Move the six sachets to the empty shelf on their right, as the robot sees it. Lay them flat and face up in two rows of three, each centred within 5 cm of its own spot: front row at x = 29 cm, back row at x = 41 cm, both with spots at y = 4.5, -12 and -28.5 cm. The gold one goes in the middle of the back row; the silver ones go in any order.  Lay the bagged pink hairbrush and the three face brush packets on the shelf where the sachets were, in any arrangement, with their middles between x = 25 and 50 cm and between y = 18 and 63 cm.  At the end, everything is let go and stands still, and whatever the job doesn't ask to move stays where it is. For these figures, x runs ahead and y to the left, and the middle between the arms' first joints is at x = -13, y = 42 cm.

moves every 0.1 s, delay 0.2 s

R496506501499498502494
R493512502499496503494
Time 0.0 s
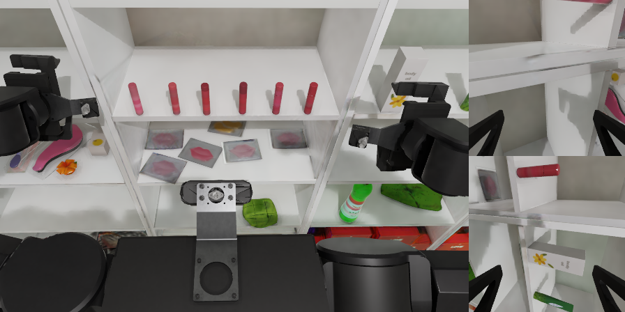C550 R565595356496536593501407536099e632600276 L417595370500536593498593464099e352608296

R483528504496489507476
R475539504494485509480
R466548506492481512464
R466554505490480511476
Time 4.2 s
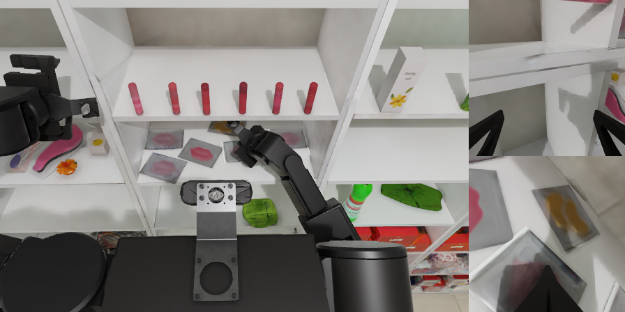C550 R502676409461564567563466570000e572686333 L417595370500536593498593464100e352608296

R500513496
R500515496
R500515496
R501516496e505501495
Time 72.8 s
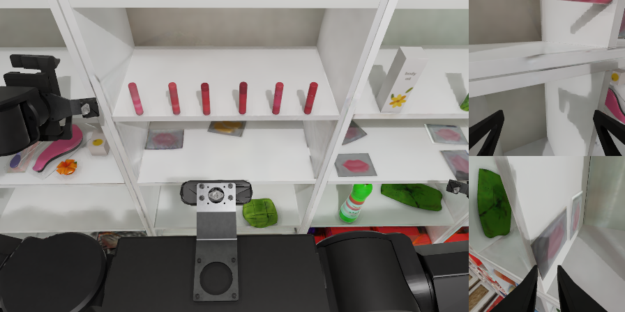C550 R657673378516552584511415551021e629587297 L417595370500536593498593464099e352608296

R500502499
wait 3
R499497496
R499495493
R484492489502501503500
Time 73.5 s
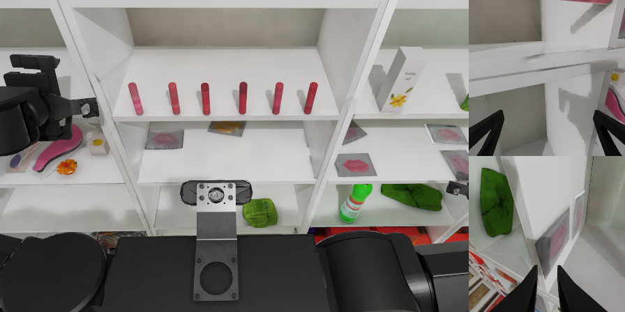C550 R657674378517553583511415552021e628586298 L417595370500536593498593464099e352608296

R468489488505502508500
R448494489505501513492
R439494494507501516492
R433495496508502518491
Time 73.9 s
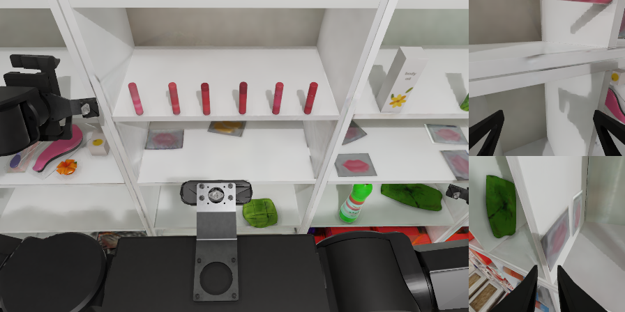C550 R652672372517552584518415549020e627582298 L417595370500536593498593464099e352608296

R432496495508502519500
R429495496507501519500
R428495497506501519500
R425496499505500520500
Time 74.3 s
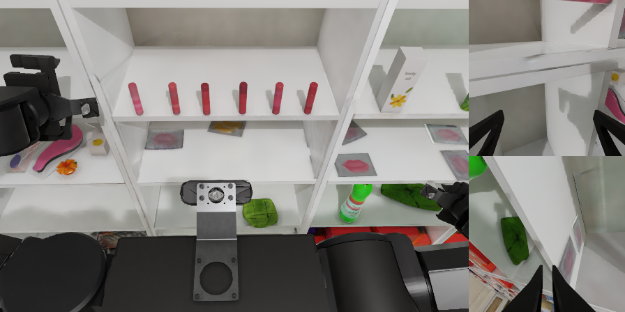C550 R630670369510547588539417540010e627580296 L417595370500536593498593464099e352608296

R422498499505499521500
R421497500504499520490
R420496501503498519491
R419493504504497519500
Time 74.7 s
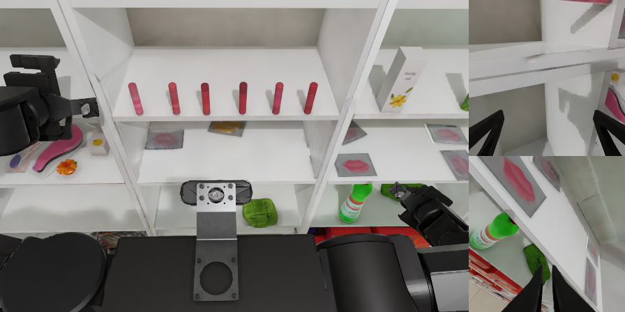C550 R605670366503545589558427535006e629586295 L417595370500536593498593464099e352608296

R420490506504498519500
R423490508503498519500
R425489510503498518500
R429487517504499517500
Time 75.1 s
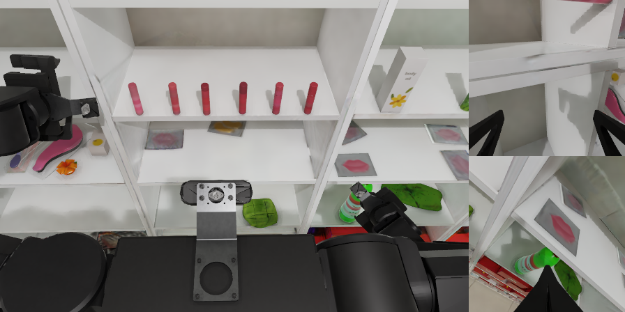C550 R577672365494546588572441536000e632606298 L417595370500536593498593464099e352608296

R430488520503500518500
R433487527503501518500
R435487532502501517500
R439488540502502516500
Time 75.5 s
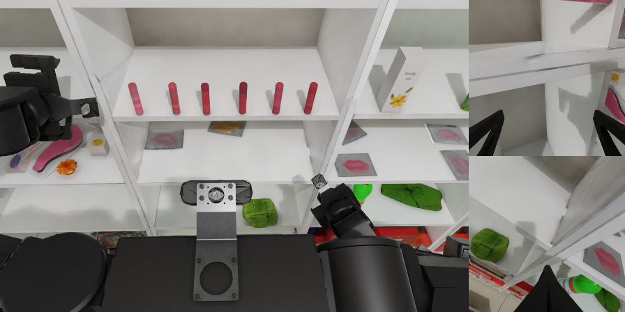C550 R550672368486547587583458536000e626640306 L417595370500536593498593464099e352608296

R443491545501503515500e440563547
R448493551501505513500e438551545
R451493555500507513500
R455494559499507512500
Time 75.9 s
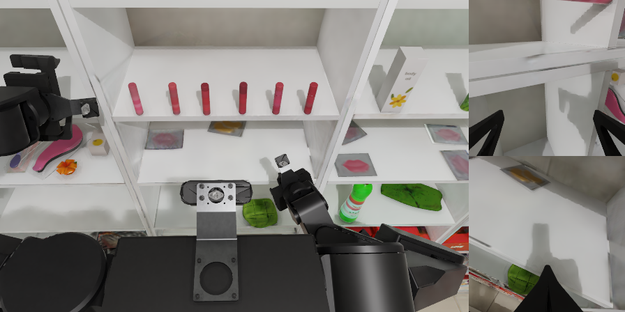C550 R525671380477547585590477536000e606667322 L417595370500536593498593464099e352608296

R457494560499506512500
R460496561498506510500
R462497561497506508500
R467496563497504506500
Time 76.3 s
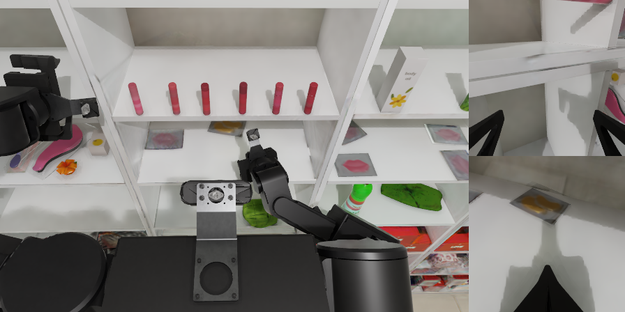C550 R505672399475547584595494532000e583677337 L417595370500536593498593464099e352608296

R472498563496502504500
R487498561497501499500e474485527
R496499557497498496500e484481525
R502498541497499498500
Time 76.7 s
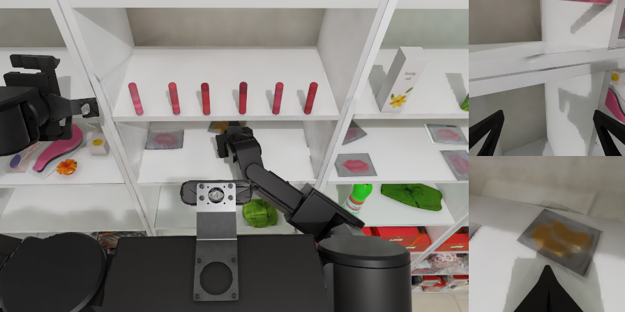C550 R491674419472552581595502531000e567676348 L417595370500536593498593464099e352608296

R505494529499501498500
R499491515
R497489509
R497489505
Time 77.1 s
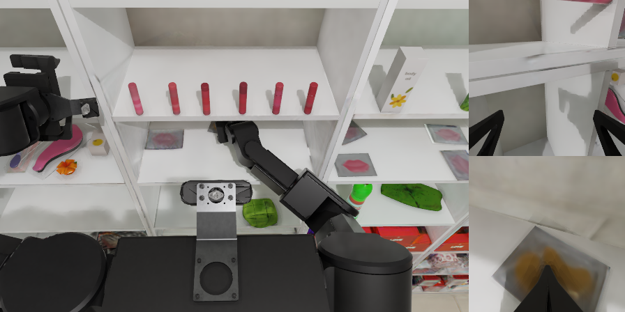C550 R491677432473557578594499534000e564671353 L417595370500536593498593464099e352608296

R497488505
R497488505
R498490504
R499494503
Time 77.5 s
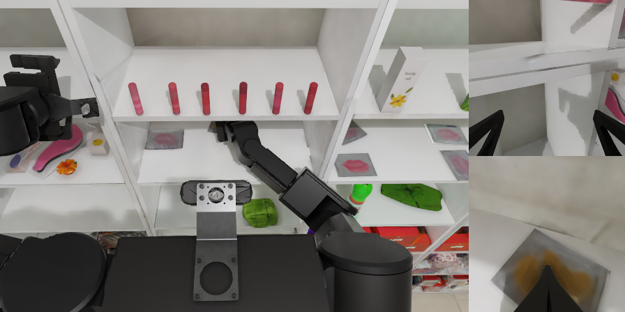C550 R490676433473556578594499534000e564671354 L417595370500536593498593464099e352608296

hold
hold
hold
hold
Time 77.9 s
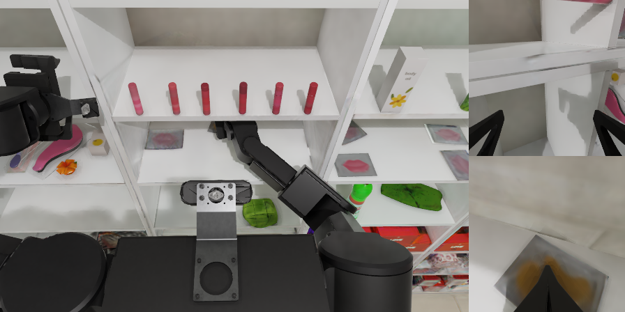C550 R490674433472555579594500533000e563670355 L417595370500536593498593464099e352608296

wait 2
R500502500
R501504500
R502509500
R502513501
R504519500
R504522500
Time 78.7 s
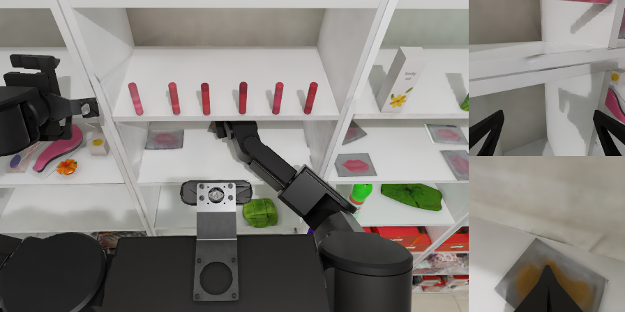C550 R490674434472554579594500534000e563670355 L417595370500536593498593464099e352608296

R504522497
R504521496497501499500
R503515496
R503513496
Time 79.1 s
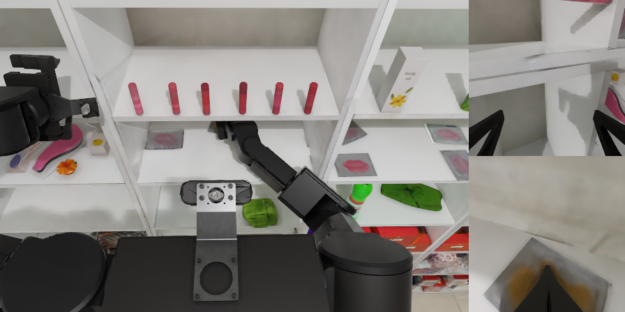C550 R490677436472553580594499534000e563671354 L417595370500536593498593464099e352608296

R502513496
R502513496
R503512493
R503512490
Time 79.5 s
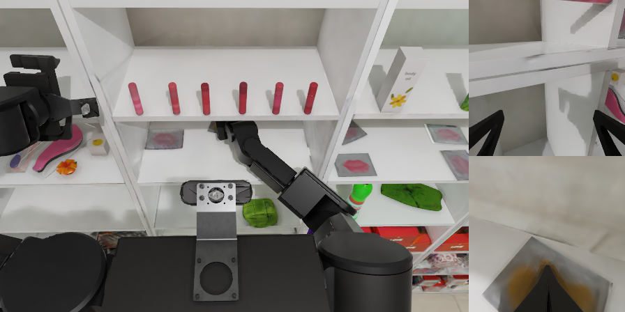C550 R490677436472553580594499533000e563671354 L417595370500536593498593464099e352608296

R504511482499501500500
R505511476
R507511469499501499500
R508510467500502498500
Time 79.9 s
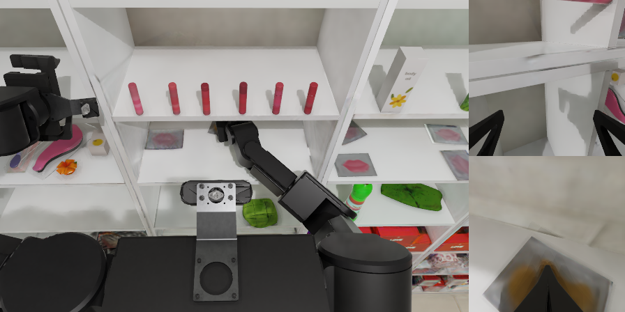C550 R491677433472552581595501532000e564673352 L417595370500536593498593464099e352608296

R506511462500501498500
R504511460500500499500
R504510459500500499500
R505511457499501499500
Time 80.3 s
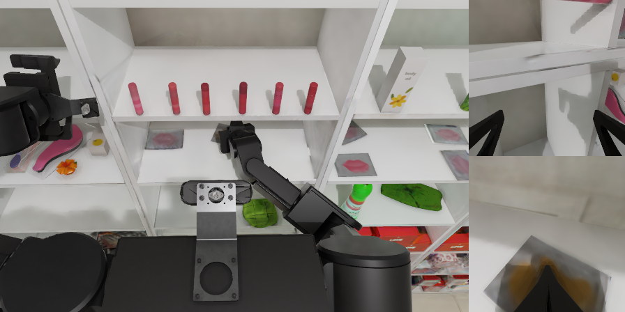C550 R495677422476549584596500527000e567678346 L417595370500536593498593464099e352608296

R505511455499501499500
R505511454500500499500
R504511454500500499500
R505511454499500498500
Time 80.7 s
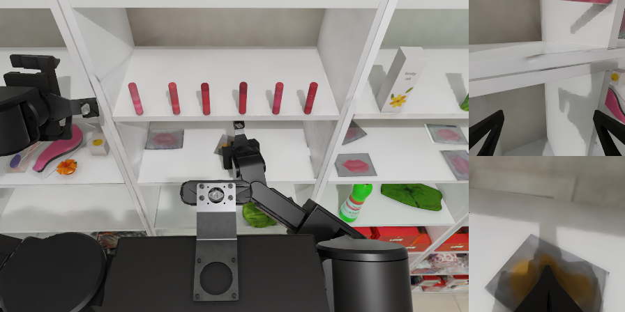C550 R498677408480546586597500523000e570683339 L417595370500536593498593464099e352608296

R504511455498500499500
R504511456499500499500e504516469
R503511460499500499500e502516469
R503512463497500500500
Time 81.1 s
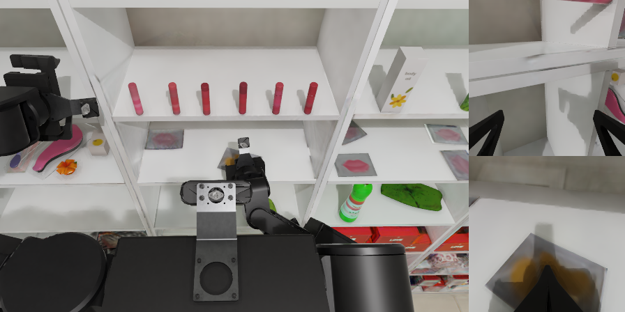C550 R502677394484543589598499519000e572687331 L417595370500536593498593464099e352608296

R500511474497499499500
R499511481497499499500
R499511488497499498500
R499511491496499498500
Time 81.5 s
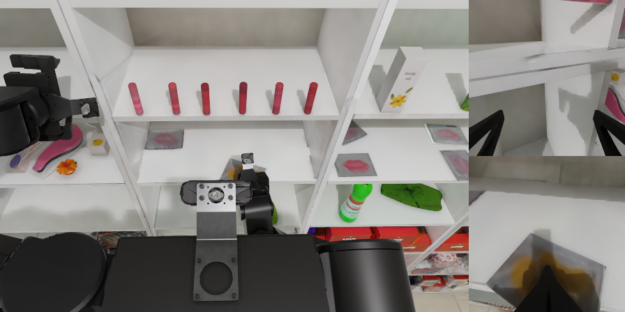C550 R503677384485541590599499516000e572692322 L417595370500536593498593464099e352608296

R499511493496498498500
R498511494497498499500
R498511494497498499500e501502493
R499511494497499498500
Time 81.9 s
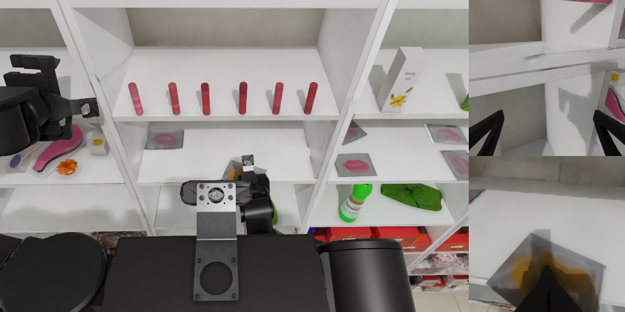C550 R504677383486541590599499516000e572692321 L417595370500536593498593464099e352608296

R499511494496499499500
R499511495496499499500
R499511495496499499500
R499511495496499499500
